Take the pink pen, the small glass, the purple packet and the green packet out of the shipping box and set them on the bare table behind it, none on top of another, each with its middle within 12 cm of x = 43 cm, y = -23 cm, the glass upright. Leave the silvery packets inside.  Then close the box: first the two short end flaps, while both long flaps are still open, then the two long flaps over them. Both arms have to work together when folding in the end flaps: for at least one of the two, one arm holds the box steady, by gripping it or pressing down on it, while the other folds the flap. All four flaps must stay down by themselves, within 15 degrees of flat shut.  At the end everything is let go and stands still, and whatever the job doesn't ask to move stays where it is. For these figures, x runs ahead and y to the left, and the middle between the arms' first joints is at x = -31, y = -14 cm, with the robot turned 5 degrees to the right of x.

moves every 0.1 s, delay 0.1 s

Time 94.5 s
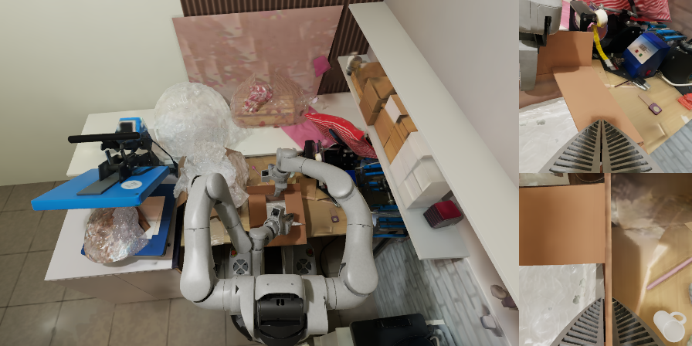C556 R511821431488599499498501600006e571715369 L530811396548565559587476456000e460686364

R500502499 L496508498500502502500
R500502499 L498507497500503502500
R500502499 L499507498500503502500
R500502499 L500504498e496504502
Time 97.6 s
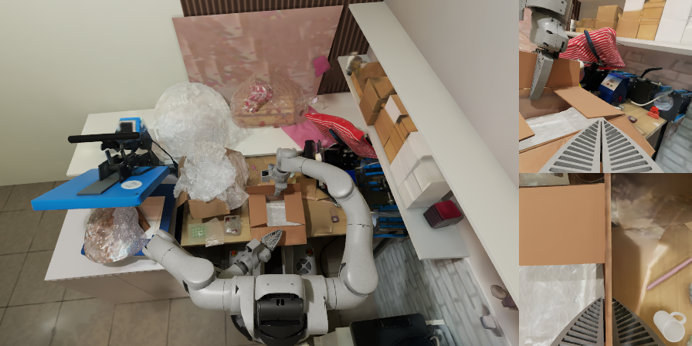C556 R511821431488599499498501600006e571715369 L515811375568519571574478436000e403746344

R500502499 L481511472503501497500
R500502499 L479514468503500497500e484520463
R500502499 L486508479e483514466
R500502499 L483521477499500499500
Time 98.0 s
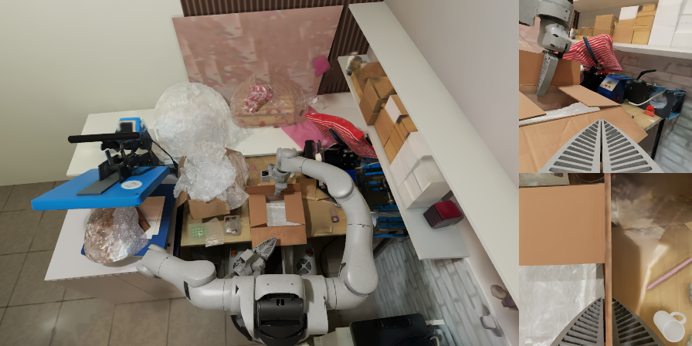C556 R511821431488599499498501600006e571715369 L508814367568512572573479435000e398753333

R500502499 L483524478502501498500
R500502499 L485524480502501498500e500521476
R500502499 L491528490e501520478
R500502499 L491536495
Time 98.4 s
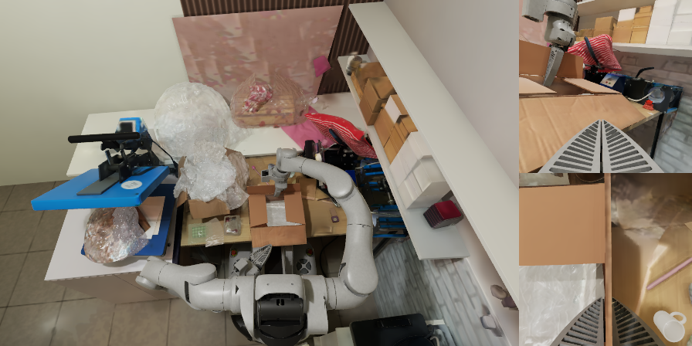C556 R511821431488599499498501600006e571715369 L502822361569509572572480434000e397760325

R500502499 L495527499
R500502499 L504512511
R500502499 L508505524e501502499
R500502499 L510498529e499498500
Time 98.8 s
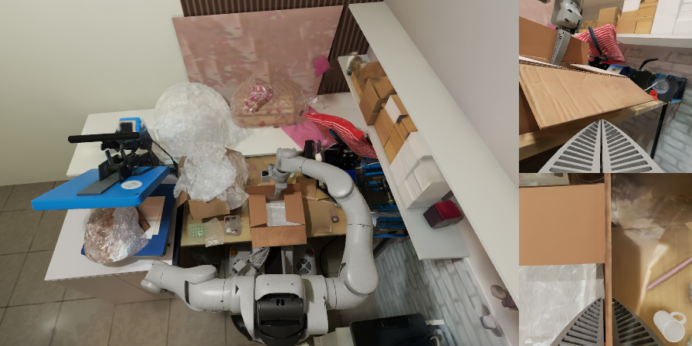C556 R511821431488599499498501600006e571715369 L501831365569510572572479434000e399764323

R500502499 L507501522
R500502499 L506488505
R500502499 L505477490
R500502499 L501473483
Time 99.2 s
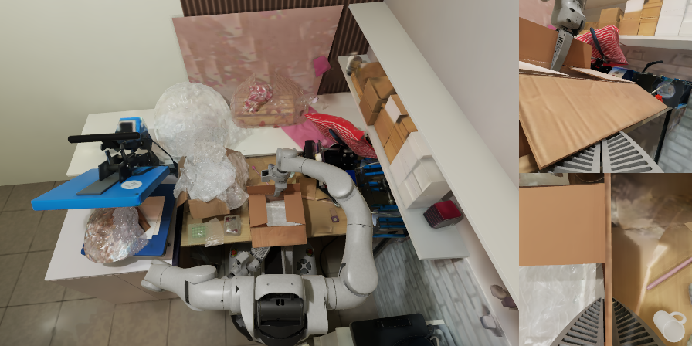C556 R511821431488599499498501600006e571715369 L504829371569510572572479434000e398762323

R500502499 L500469486
R500502499 L500466493e479478484
R500502499 L499464499e479476484
R500502499 L498467502
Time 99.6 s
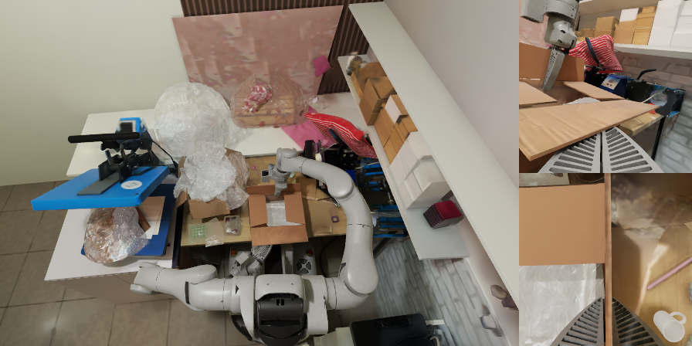C556 R511821431488599499498501600006e571715369 L504816366569509572572479434000e391755319

R500502499 L499466508
R500502499 L498468518500500502500
R500502499 L498471523499500504500
R500502499 L497475529498500506500
